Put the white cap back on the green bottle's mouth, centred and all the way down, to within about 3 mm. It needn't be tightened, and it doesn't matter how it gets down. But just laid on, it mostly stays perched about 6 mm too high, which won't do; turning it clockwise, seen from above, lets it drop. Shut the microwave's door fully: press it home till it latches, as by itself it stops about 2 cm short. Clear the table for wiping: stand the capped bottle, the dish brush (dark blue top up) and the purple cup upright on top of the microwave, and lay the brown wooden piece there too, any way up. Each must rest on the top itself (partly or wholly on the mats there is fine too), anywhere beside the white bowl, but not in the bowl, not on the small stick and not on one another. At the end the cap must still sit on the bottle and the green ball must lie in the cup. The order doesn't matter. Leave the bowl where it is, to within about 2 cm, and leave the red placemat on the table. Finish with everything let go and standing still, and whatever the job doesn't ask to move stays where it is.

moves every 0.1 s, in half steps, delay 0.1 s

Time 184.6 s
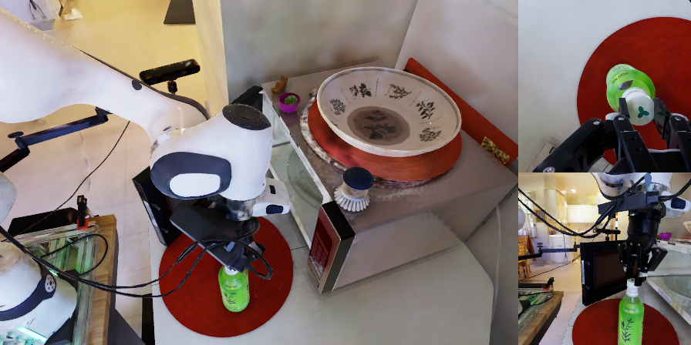C548 R486660325489598486422500562030e391535319

hold
R498504501
R499510502
R499514502
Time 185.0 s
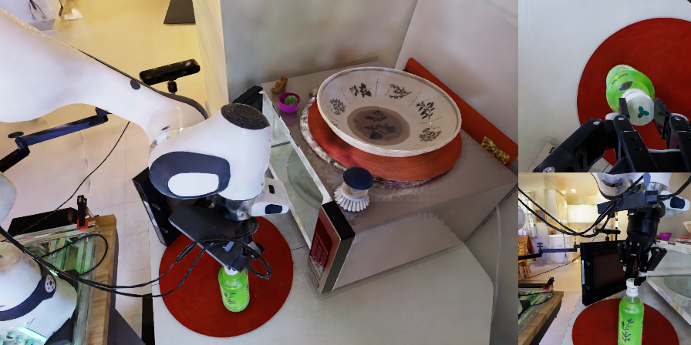C548 R486660325489598486422500562030e391535319

R501516502
R503518503
R505520504
R505522504
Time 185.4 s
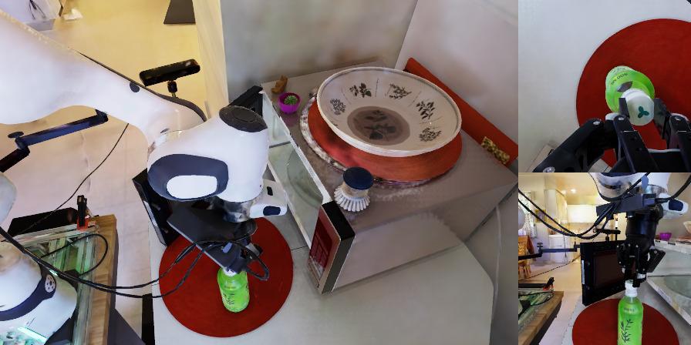C548 R485662325489598486422500562030e391535319

R507524504
R507522504
R509520505
R509518505
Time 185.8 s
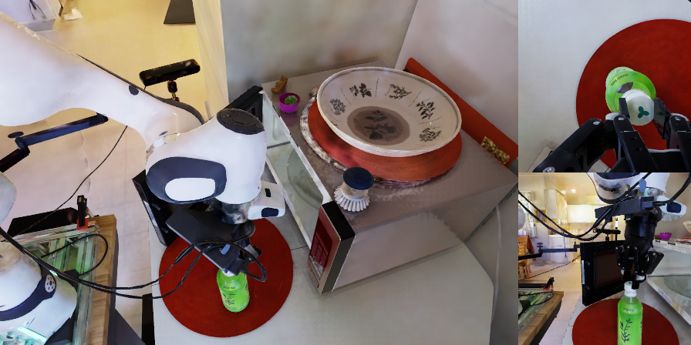C548 R485663325490598486422501562030e391535319

R511516505
R511516505
R511516505
R509516505
R500500500500500500490
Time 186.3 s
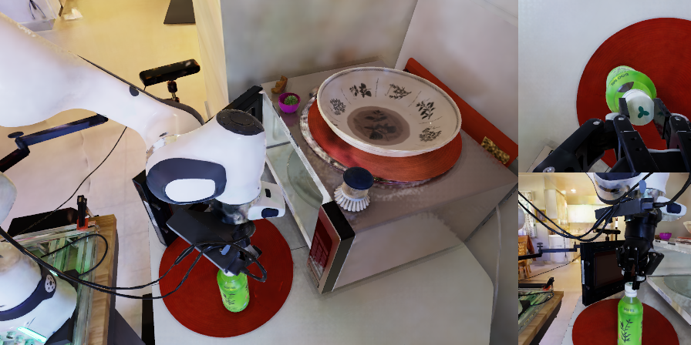C548 R485663325490599486422501562030e391535319

R500500500
hold
hold
R498500499500500500529
R498500499500500500529
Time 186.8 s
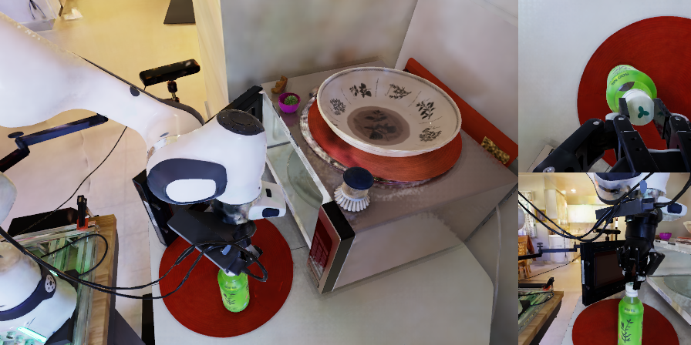C548 R486663325491599486422501562030e392535319

R498500499500500500529
R498500499500500500521
R500500500500500500508
hold
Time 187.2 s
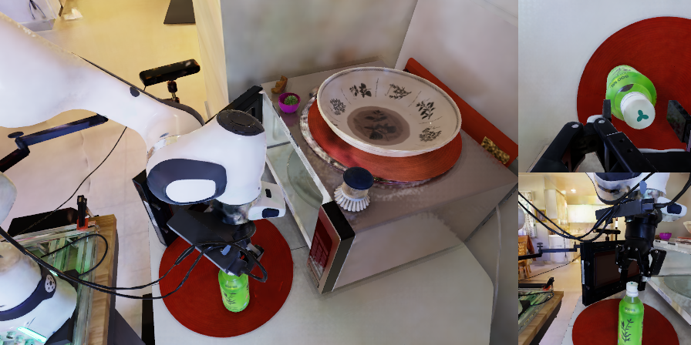C548 R485663325490599486422501562059e392535319

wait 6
R501496502507500496500
R503494503515500490500
R501498504520500487500
R496502507525500486500
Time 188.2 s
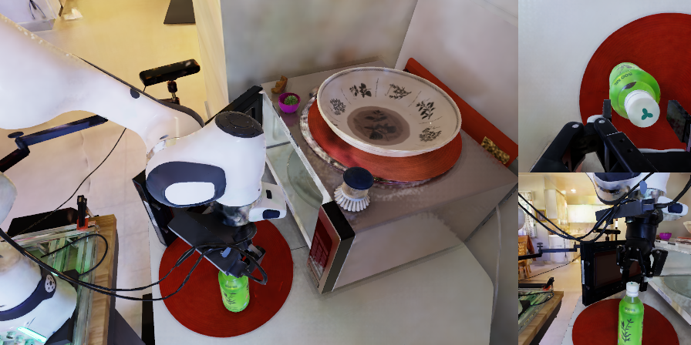C548 R487664325493599488422502563058e391535318

R490498506522498487500
R488496507520498489500
R486490507512498493500
R488486507510498494500
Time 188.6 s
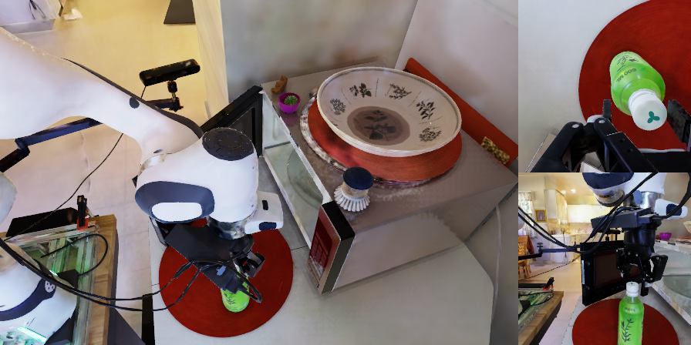C548 R487666325498600497422500563058e391535318

R489484509507498496485
R489484509507498496485
R490484508507498498486
R490486508507498498500
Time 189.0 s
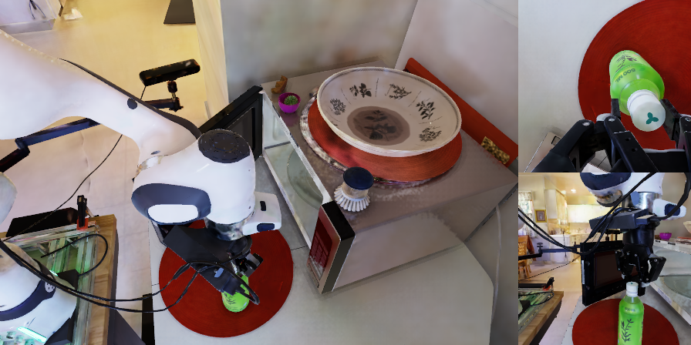C548 R487666325498600498422500563044e390535318

R491486504
R493490502
R496494501
hold
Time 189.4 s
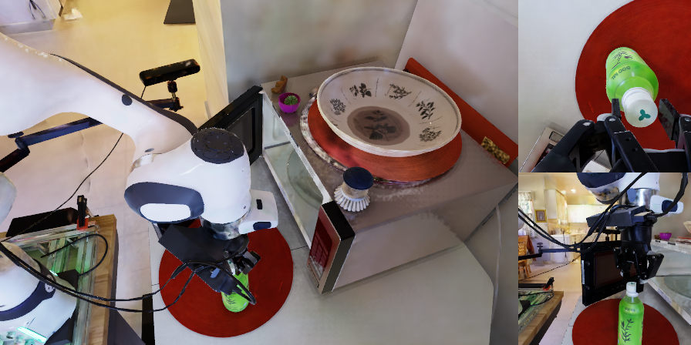C548 R486664326500600500422500562043e387534318

hold
R502504501
R502504501500500500460
R502504501500500500460
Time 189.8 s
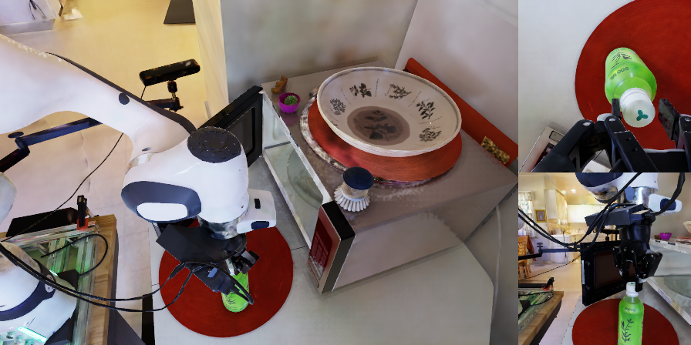C548 R486664326500600500422500562043e386534318

R502504501500500500460
R502504501500500500471
R502504501500500500471
R502504501500500500471
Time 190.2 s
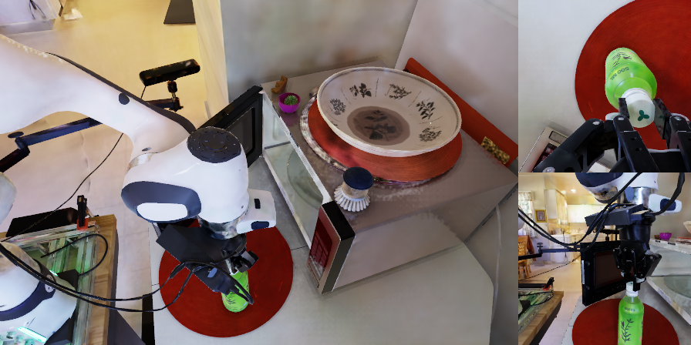C548 R486664326500600500422500562030e386534318

R502504501
R502504501
R502504501
R502504501
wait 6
R502502501499546502490
R502504501499592502490
R502502501499630502490
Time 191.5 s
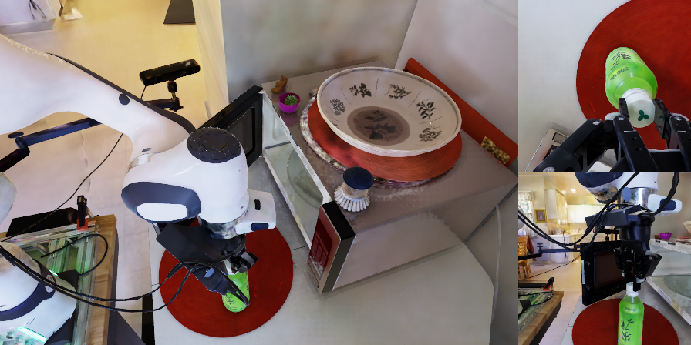C548 R486664326500600501429500570030e386534318

R502502501499644502490
R501504498499652502490
R501504496499654502490
R501502496499656502490
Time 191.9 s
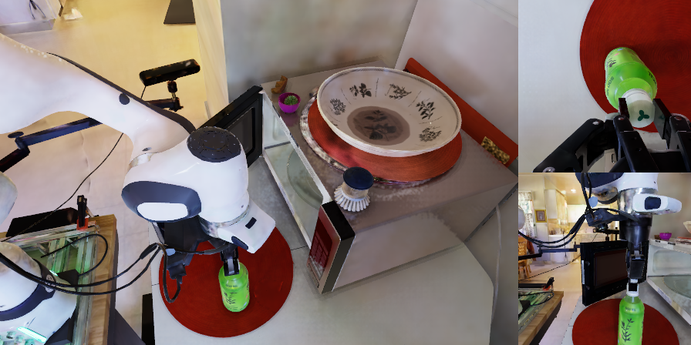C548 R486664326500600500492500600030e386534318

R499502496499656502490
R499500496500658500490
R502498494500652500490
R502498494500612500490
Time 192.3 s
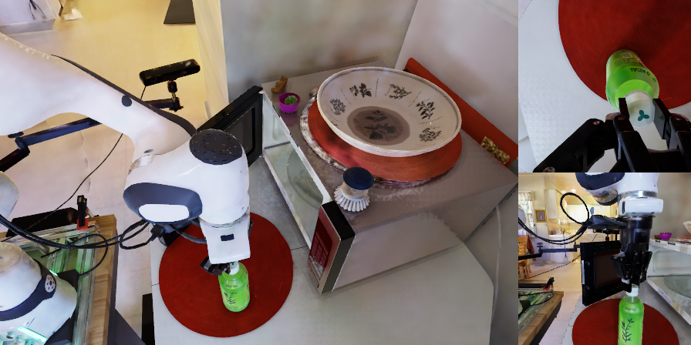C548 R485665326500600500565500576030e387534319

R500498494500614500490
R500496494500624500490
R500494494498642499490
R497494495498650499490
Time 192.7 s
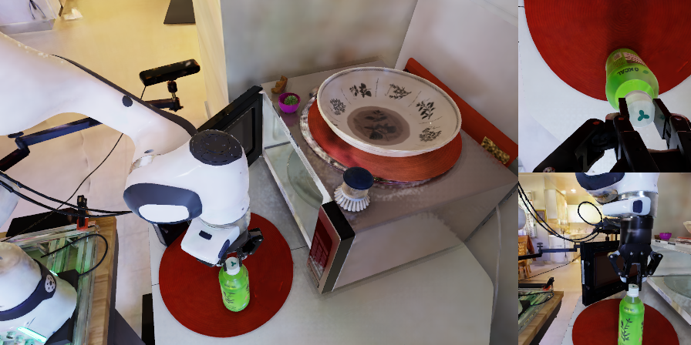C548 R486665326500600500597500524030e387534319

R495494495500608500490
R494494492500566500490
R494494492499532502490
R492494492499516502490
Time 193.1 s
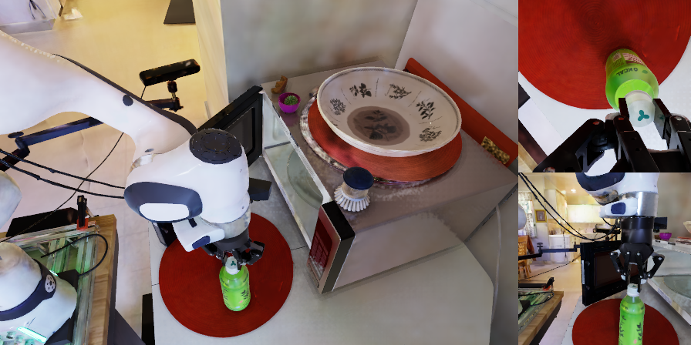C548 R486665327501600500596499474030e387534319

R500500500500500500490
R500500500500500500490
hold
hold
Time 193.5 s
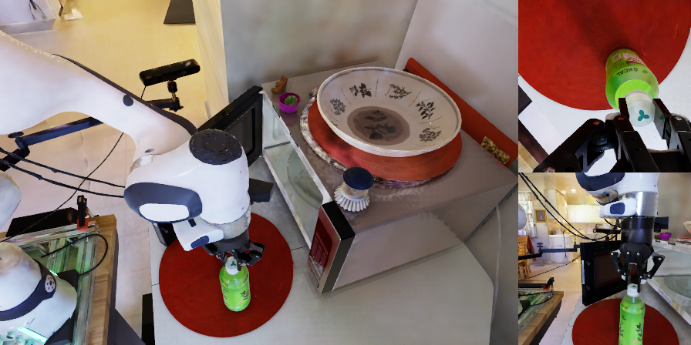C548 R486665327501600500596499471030e387534319

hold
hold
hold
hold
R501500498500500500521
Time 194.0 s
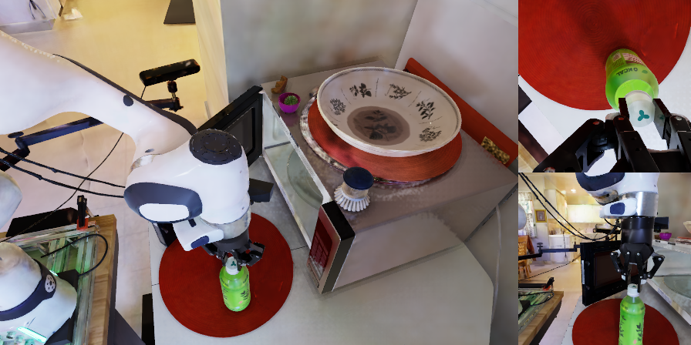C548 R486665327501600500596499471030e387534319

R500500500500500500521
R500500500500500500521
R500500500500500500514
hold
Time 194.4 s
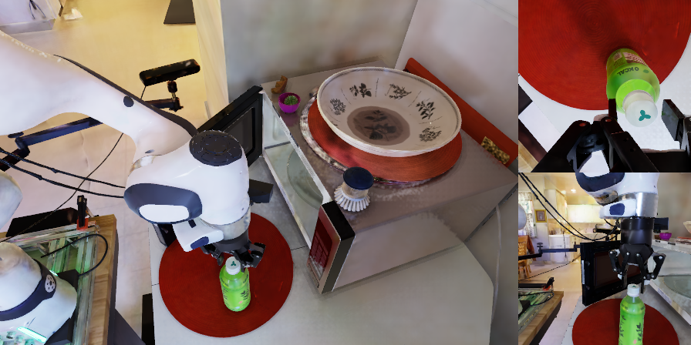C548 R486666327500600500596500471050e388534319

R502496501
R502494501
R502494501
R502494501
R502494501
R502494501
R502496501
R502472501
R500450500502500499500
R496430482516502496511
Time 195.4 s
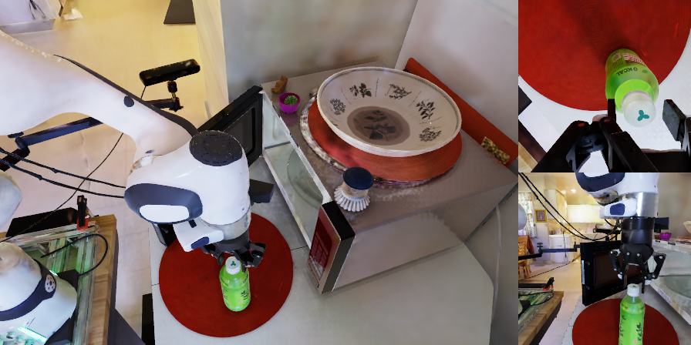C548 R487665327501600501596499471051e387534319

R487418465527502493511
R474424435545504487520
R465438416557508482510
R453476413562508479518
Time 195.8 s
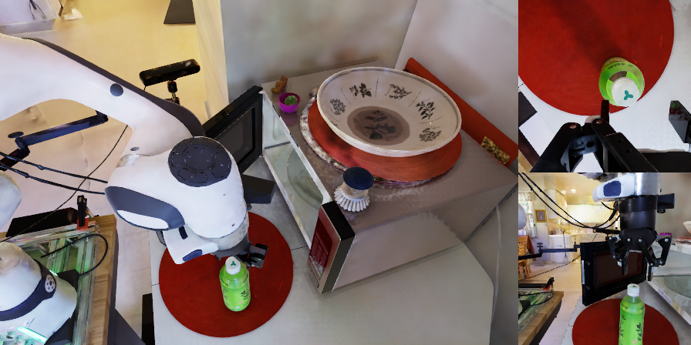C548 R488655322507598518595499468067e380534319

R447508421564508478510
R451546451564508478516
R459572476566508479508
R474592505559506483508
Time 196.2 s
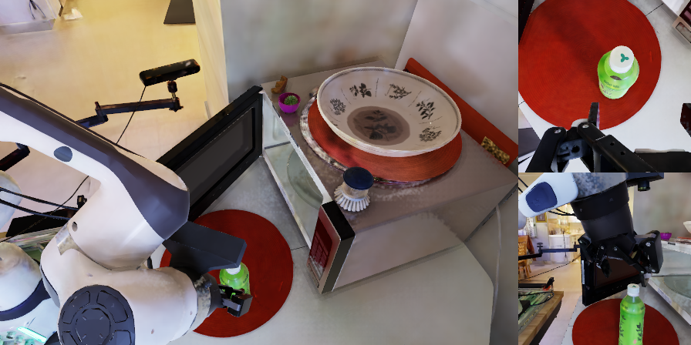C548 R482654310523584549593497463084e377533314

R488604522552504485500
R503604534535502493500
R511598542521498499500
R516572542512496503500
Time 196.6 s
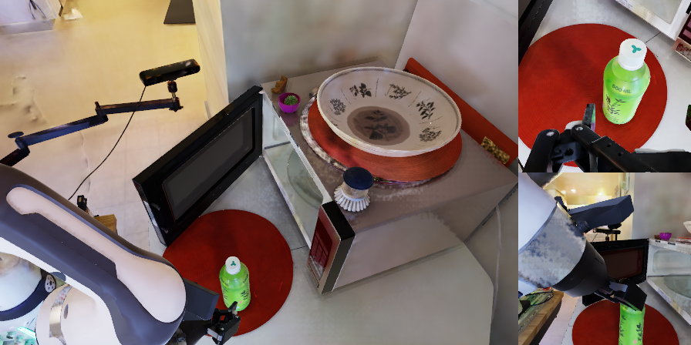C548 R479667311533566567591497458088e388535308

R519546536505496504500
R518524526
R513512514
R507508506
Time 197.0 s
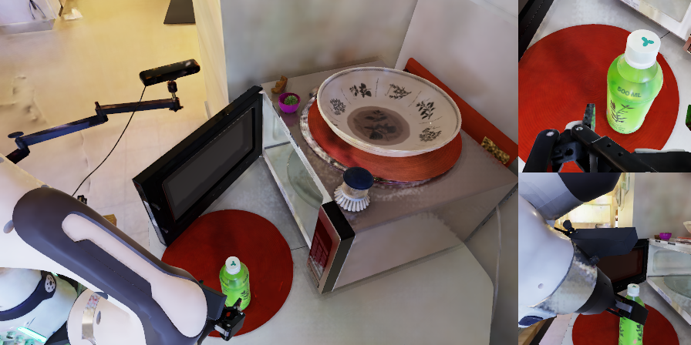C548 R481674316532564570591499459088e398537306

R503508503
R501508502
R501508502
R502508501
R502508499
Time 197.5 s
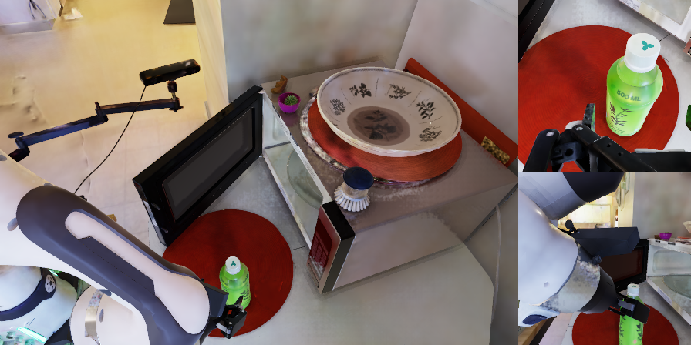C548 R481674317532564570591499459088e398537306

R501506498
R501504498
hold
hold
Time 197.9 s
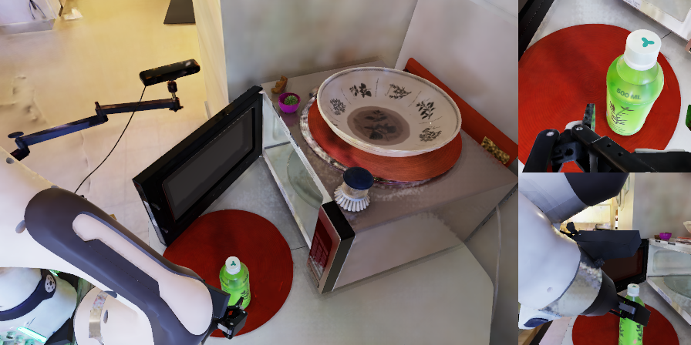C548 R482675317531565570591500460088e399537306

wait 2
R505508512
R512520526
R516534540
R519546551
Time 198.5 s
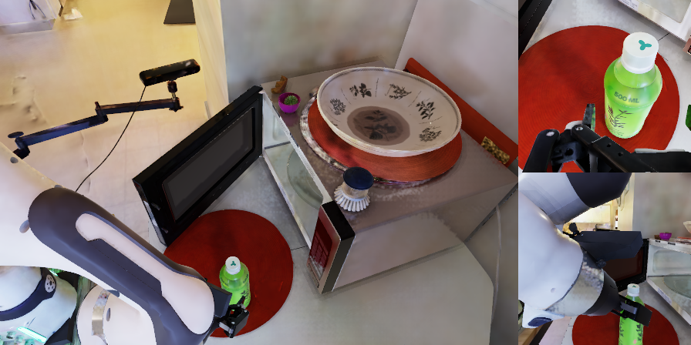C548 R483675318532564570591500458088e401538307

R519550551
R520552547
R519544536
R515536527
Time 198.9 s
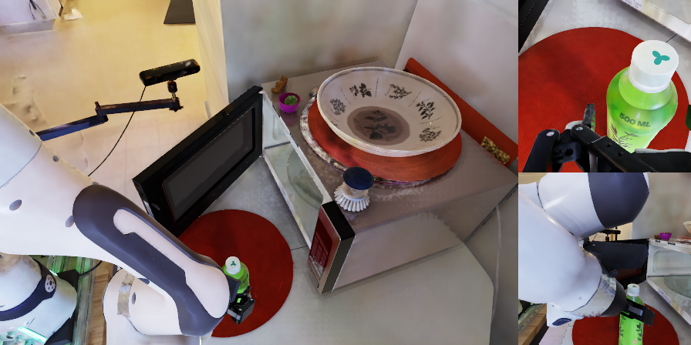C548 R486681326532564570591501458088e407540308

R512524518
R508516510
R505508505
R503502503
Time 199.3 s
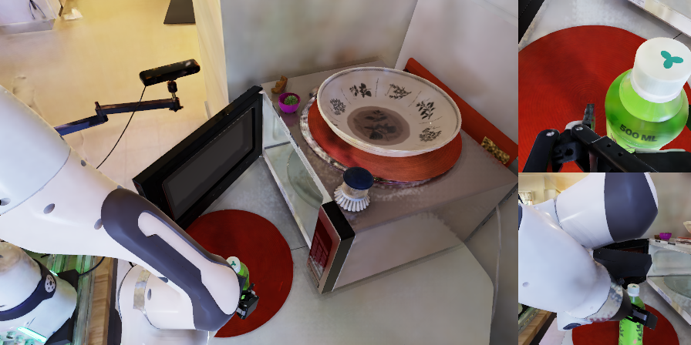C548 R487685329531565570591501459088e411542308

R501500502499498498494
R501500502499498498494
R501500502501498498494
hold
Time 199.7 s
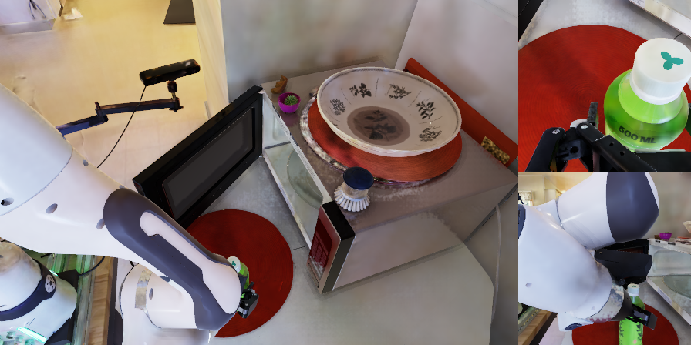C548 R487686329531565570591500459082e412542308

hold
hold
hold
hold
hold
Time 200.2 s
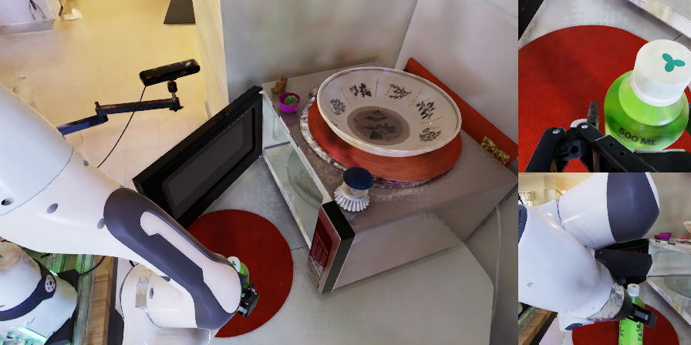C548 R488685329531565570591500459082e412542308

hold
R499500504500500500460
R499498504500500500460
R499498502500500500460
